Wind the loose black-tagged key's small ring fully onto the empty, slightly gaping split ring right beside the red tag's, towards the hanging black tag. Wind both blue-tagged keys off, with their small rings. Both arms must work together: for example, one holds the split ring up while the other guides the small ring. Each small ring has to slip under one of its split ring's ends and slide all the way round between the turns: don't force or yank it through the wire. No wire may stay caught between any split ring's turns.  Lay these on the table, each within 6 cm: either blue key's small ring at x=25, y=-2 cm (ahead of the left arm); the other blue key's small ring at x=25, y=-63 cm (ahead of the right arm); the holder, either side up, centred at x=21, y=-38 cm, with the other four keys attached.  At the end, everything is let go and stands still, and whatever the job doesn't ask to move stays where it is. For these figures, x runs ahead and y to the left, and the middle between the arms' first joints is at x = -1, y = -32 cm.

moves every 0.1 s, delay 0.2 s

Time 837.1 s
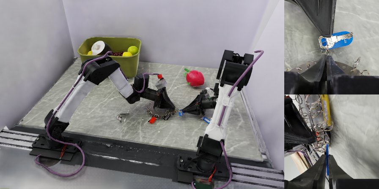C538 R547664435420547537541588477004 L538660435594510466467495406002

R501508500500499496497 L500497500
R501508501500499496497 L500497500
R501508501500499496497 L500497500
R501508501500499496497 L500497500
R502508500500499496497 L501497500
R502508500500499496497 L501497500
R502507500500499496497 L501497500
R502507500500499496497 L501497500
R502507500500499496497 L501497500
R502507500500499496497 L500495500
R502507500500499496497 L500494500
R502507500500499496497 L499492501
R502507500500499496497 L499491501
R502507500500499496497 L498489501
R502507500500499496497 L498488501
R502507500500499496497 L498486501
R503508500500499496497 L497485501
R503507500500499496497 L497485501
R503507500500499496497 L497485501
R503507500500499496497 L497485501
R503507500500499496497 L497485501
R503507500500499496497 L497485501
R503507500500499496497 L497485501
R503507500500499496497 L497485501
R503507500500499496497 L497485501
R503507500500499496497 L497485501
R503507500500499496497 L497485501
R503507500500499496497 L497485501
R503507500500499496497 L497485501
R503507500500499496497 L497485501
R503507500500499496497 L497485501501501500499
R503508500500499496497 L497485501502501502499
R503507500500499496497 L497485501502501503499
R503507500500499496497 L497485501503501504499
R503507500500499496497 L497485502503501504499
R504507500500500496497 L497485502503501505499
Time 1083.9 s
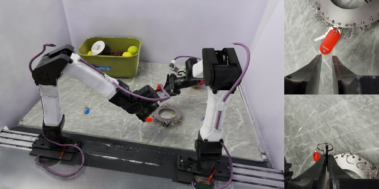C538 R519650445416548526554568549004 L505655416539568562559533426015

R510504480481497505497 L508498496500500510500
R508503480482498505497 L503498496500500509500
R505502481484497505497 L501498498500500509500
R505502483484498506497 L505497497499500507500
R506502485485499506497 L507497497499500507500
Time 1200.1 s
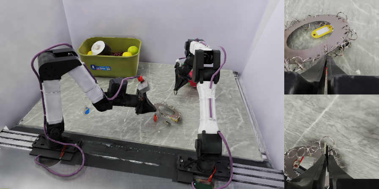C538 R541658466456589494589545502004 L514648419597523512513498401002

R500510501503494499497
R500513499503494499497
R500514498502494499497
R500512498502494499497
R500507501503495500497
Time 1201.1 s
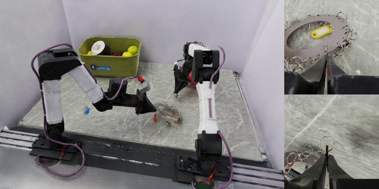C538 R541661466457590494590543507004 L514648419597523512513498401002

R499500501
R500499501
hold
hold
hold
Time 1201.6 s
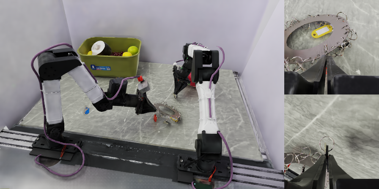C538 R541663466457590493590543510004 L514648419597523512513498401002

hold
hold
hold
hold
hold
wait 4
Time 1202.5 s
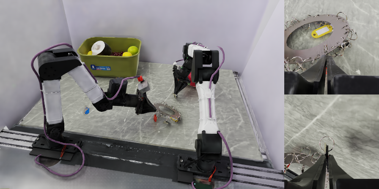C538 R541662466458590494590543511004 L514648419597523512513498401002

R500504499500500502497
R500508498499500504497
R501511497499500506497
R499514496498500507497
R498515495498500507497
R499513496499501506497
R499511495499500505497
R499508495499500505497
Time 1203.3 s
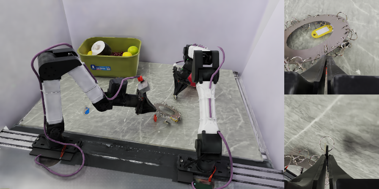C538 R541665466455589493588545511004 L514648419597523512513498401002

R498505496500500504497
R499505495500501504497
R499505494500501504497
R499501496501501504497
R499497499502501504497
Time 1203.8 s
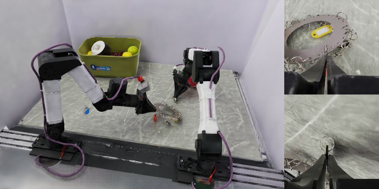C538 R541668464454589491588546511004 L514648419597523512513498401002

R499495501502500503497
R499495500
R499495501
R499495501
R499495501
R499495500
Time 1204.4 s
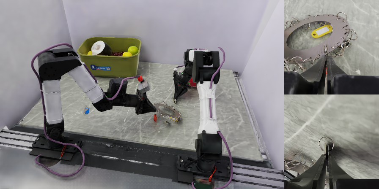C538 R541669463453588491587548510004 L514648419597523512513498401002

R500496500
R500496500
R500496501
R500496501
R500497500
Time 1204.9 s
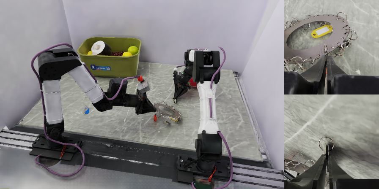C538 R541669463452587492587549511004 L514648419597523512513498401002

R500498500
hold
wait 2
R500499499500500500514
hold
hold
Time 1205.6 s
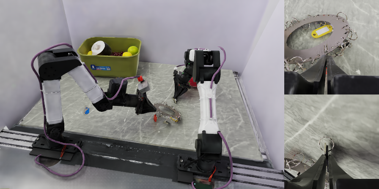C538 R541668463451587492586549511004 L514648419597523512513498401002

R500500499499500500492
R500501499499500500491
R500501499499500500493
hold
hold
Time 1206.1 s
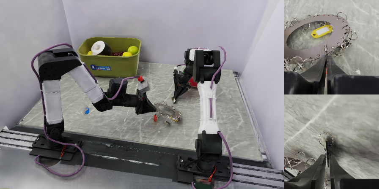C538 R541668463451587493586549511005 L514648419597523512513498401002

hold
hold
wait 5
R500502500500500500506
R500502500500500500506
R500502500
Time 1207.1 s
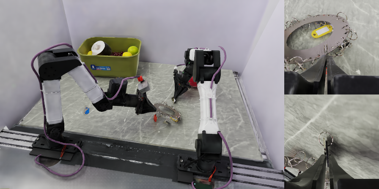C538 R541667463451587493586549511005 L514648419597523512513498401002

R500502500
R500502500
R500502499
R502502500
R504502500
R506502500
R507502501
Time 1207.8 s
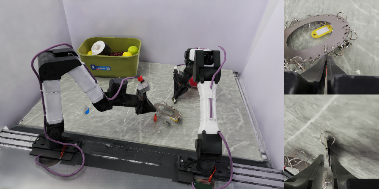C538 R541667463451587493586549511010 L514648419597523512513498401002

R504500503500500495500
R500498505500500490500
R498496506501500486500
R499497506500500483500
R496496505499500481500
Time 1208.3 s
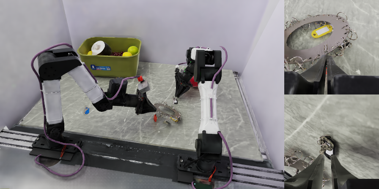C538 R543666465453588495588547512010 L514648419597523512513498401002

R497494506500501480500
R500499503499502484500
R503505498497503489500
R505506496496503492500
R505506497497502494500
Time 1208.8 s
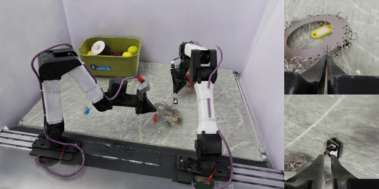C538 R541663469468595498594532515010 L514648419597523512513498401002

R504505498498502495500
R503505499498502495500
R502505499498502496500
R500505499498501498500
R499504499
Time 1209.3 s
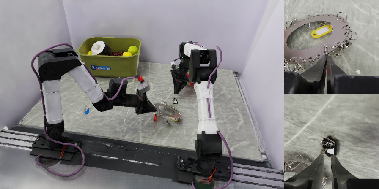C538 R543664468472596497595528512010 L514648419597523512513498401002

R498501499
R498499500
R498498500
R499499500
R499499500
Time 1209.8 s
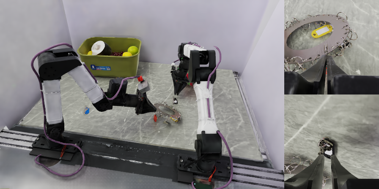C538 R543665468474596496596527511010 L514648419597523512513498401002

hold
R498500500501500494500
R496501500502501487500
R495501500503501481500
R495501500504502478500
R498499501505503476500
R503497503506504476500
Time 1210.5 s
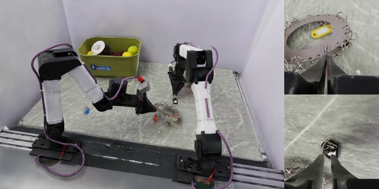C538 R541666467484599495598517512010 L514648419597523512513498401002

R505495504507505475500
R506495505507505475500
R505495505507505475500
R504496506507504474500
R506498504505504480500
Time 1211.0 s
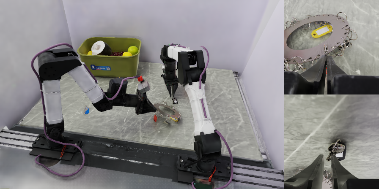C538 R538667466510599498599490511010 L514648419597523512513498401002

R509502501502504486500
R512501499500504491500
R512500500501503494500
R510500501501502495500
R510500501501502496500
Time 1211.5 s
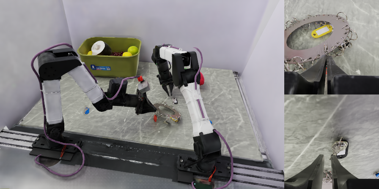C538 R536667467526597503596474509010 L514648419597523512513498401002

R508500500500501497500
R506501500
R505501499
R503501499
R502501499
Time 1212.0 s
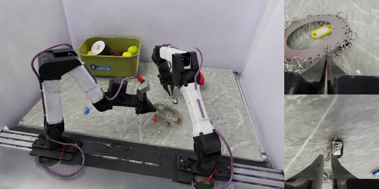C538 R538666467529596503595471508010 L514648419597523512513498401002

R500502499
R500502498
R499502498
R499502499
R499501499
hold
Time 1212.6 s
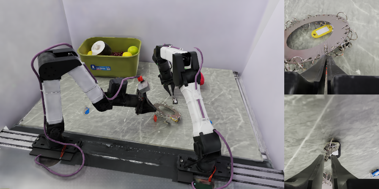C538 R539666467529596503595470507010 L514648419597523512513498401002

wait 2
R501502500
R502504500
R504505500
R505506502
R504505505
R502503506503500501500
R501502507504499501500
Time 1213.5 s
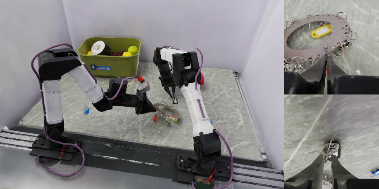C538 R540669465530595500595470508010 L514648419597523512513498401002

R500502506503499501500
R500500506503499501500
R500497508504499501500
R500497508504499501500
R500497507503499501500
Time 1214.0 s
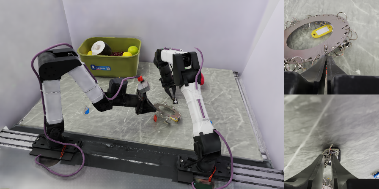C538 R541671465530595500595470507010 L514648419597523512513498401002

R500497506503499501500
R500496505503499501500
R500496505
R500496503
R499495502
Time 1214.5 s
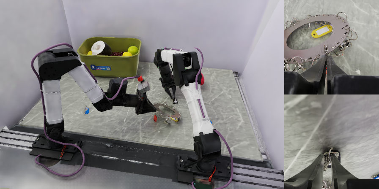C538 R541671466530595501595470507010 L514648419597523512513498401002

R500495502
R500495501
R500495501
R500495501
R499496501
R499497500
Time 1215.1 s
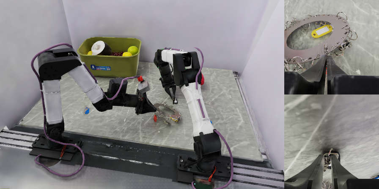C538 R541671467530595502595470507010 L514648419597523512513498401002

R499498500
hold
hold
hold
R500501499
R501502499
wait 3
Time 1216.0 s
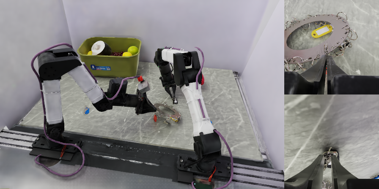C538 R541670467529596503595470507010 L514648419597523512513498401002

hold
hold
hold
hold
hold
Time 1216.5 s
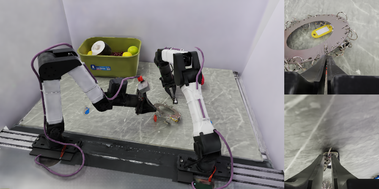C538 R541671467529596503595470507010 L514648419597523512513498401002

hold
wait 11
R500500500500500500490
R500500500500500500490
R499500500500500500495
hold
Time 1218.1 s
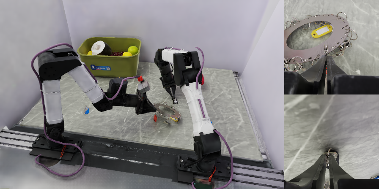C538 R541670467529596503595470507004 L514648419597523512513498401002

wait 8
R500497500
R500495499
R500492499
R499489498
R499487498
R499485499
R500486501
R500488501
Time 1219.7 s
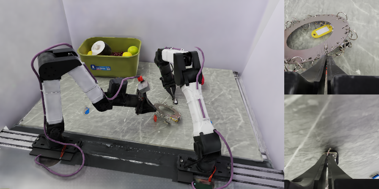C538 R541670466530595502595470507003 L514648419597523512513498401002

R499490501
R499492500
R499493501
R500493501
R500493501
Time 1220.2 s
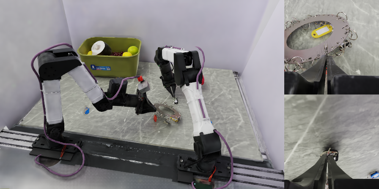C538 R541668466530595502595470507003 L514648419597523512513498401002

R499495501
R499497500
hold
hold
hold
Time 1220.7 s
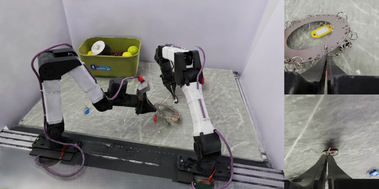C538 R541666467529596503595471507003 L514648419597523512513498401002

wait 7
R501492497503495504498
R501482494506489508498
R500472493510484512498 L500500499500495499500
R498465501515481516498 L500500499500491499500
R496464500517480517498 L500500499500487499500
R494468495516480517498 L499500499500485498500
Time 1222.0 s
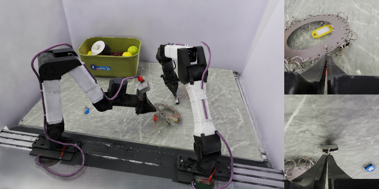C538 R542660461524597507596476515003 L514648419596523513514498401002

R491472488514479516498 L498499502500483498500
R488472486514478516498 L498498504500481497500
R487477482514478517498 L498497505500481497500
R487483477515478517498 L497498506500480497500
R487488473514478517498 L497499506500480498500
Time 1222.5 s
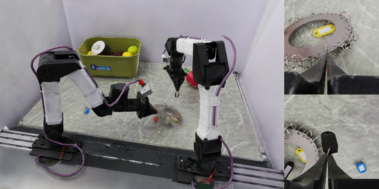C538 R541645453502596526594489533003 L515648417594523527528500404002

R485490472515478517498 L497500506500480498500
R483489474515478517498 L497501507500480498500
R483489474516478518498 L498499507500480497500
R479490474515477518498 L500497508500480496500
R476492474515477518498 L502494508500480495500
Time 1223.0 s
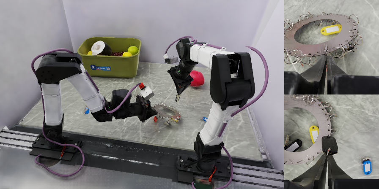C538 R539638436478590538585499552002 L515649415587522545545501411002

R471493473515476518498 L503492508500480495500
R469494472514476518498 L503492507500480495500
R469496473514477518498 L502494507500480496500
R468497475514477518498 L500497506500480497500
R471504485514477518498 L499500506500480498500
